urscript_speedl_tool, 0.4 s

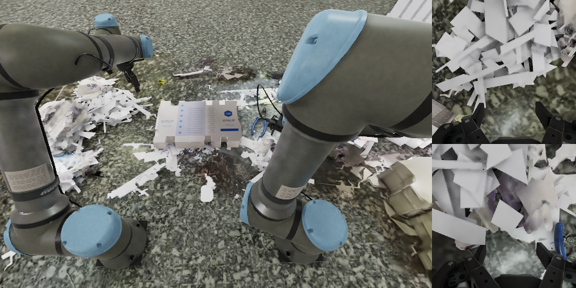R 296 731 534, 0 100 0, -82 0 57, 88. L -408 667 808, 0 100 0, -61 0 79, 88. Camera 744, 0 82 57, 100 0 0

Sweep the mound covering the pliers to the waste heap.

speedl(in_tool([0.002, -0.001, 0.013, 0.00, 0.00, 0.00]), a=5) # right
rq_move(0) # right
speedl(in_tool([0.000, 0.001, -0.058, 0.00, 0.00, 0.00]), a=5) # left
rq_move(0) # left
